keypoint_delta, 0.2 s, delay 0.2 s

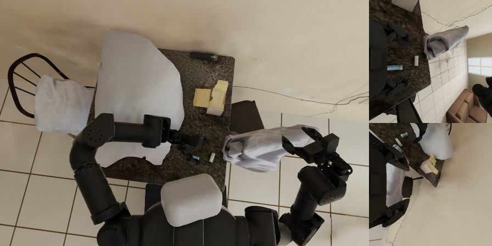R 451 1037 240, -32 59 74, 92 3 38, 92. L 101 1217 169, 67 71 -23, -32 0 -95, 82. Camera 1278, 0 97 26, 100 0 0

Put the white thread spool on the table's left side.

L506504498503500504500500495
